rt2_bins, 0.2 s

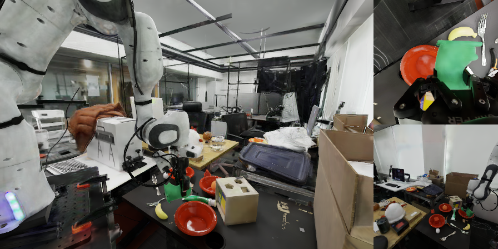R 477 -71 144, 2 0 -100, 20 98 1, 55. Camera 169 -561 548, 56 81 -20, 82 -57 0

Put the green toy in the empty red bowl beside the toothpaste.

0 138 108 125 127 128 128 210
